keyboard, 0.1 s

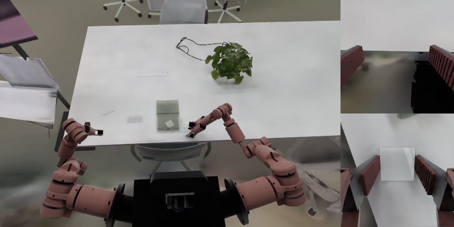R 134 1219 554, -37 92 10, 27 0 96, 48. L -442 1095 477, -3 96 26, 100 2 7, 81. Camera 1236, 1 87 50, 100 -1 0

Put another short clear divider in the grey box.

R> r1 i1 j2 x4
